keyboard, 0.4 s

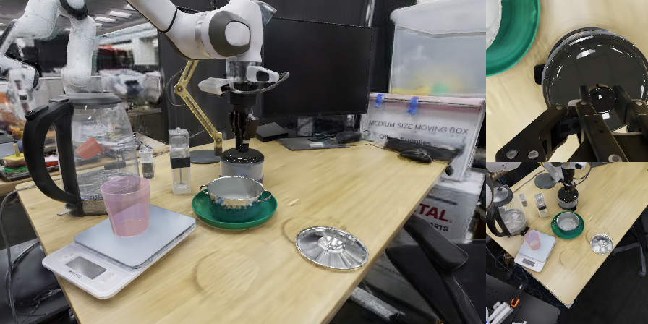R 2 193 697, 0 100 0, -43 0 90, 30. Camera 290, 1 32 95, 100 -3 0

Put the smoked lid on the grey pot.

> f1 x25
